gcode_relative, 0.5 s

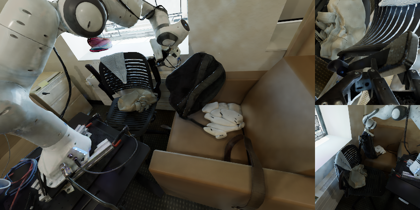R 703 -3 81, -3 72 -70, 57 59 58, 35. Camera 30 -551 533, 51 48 -71, 52 -83 -19

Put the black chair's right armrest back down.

G91 G1 X-47.4 Y-20.5 Z-22.9 A7.6 B-18.3 C-0.4 S0.0
